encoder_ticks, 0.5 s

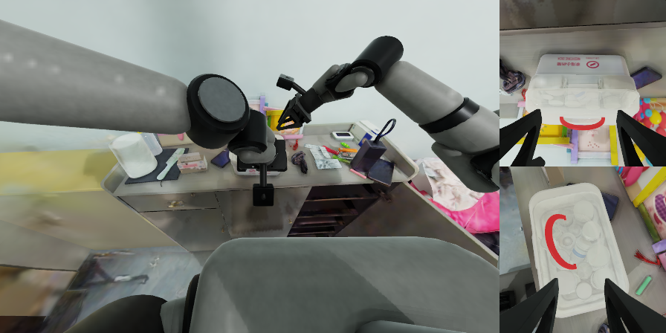R joints -46 49 -23 -129 37 65 -52, 496 -38 209, 17 65 -74, 97 -26 -1, 40. L joints -112 61 -98 -143 -34 -5 -60, 343 38 177, 53 0 -85, 1 100 0, 69. Torso joints 700. Base. Camera 67 61 452, 69 2 -72, 0 -100 -2
1528,2610,1783,579,2464,2785,1456,40,768,2744,932,422,1658,1993,1367,69,700,0,0,2048

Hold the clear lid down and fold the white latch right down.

1528,2610,1783,579,2464,2785,1455,38,768,2744,932,422,1658,1993,1368,69,700,8,0,2048
